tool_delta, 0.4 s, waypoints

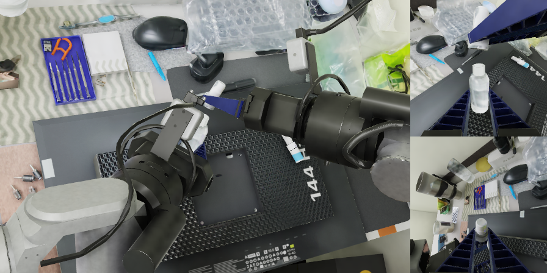R 245 662 284, -66 61 43, 74 63 25, 22. L 239 735 241, 54 54 64, 83 -27 -48, 31. Camera 847, 32 90 31, 94 -33 0

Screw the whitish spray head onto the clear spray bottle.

R498499501500501435478 L502501506491519501469
